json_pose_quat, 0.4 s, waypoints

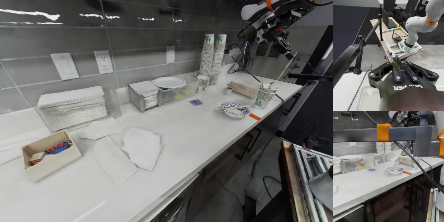R 236 -387 300, -70 34 -63, 41 91 3, 9. Camera 388 502 402, 46 -71 -54, -84 -55 1
{"arm": {"position": [0.236, -0.387, 0.300], "rotation": [0.418, -0.183, -0.884, -0.104], "gripper": 0.009}}

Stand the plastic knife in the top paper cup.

{"arm": {"position": [0.237, -0.388, 0.227], "rotation": [0.411, -0.184, -0.886, -0.107], "gripper": 0.000}}
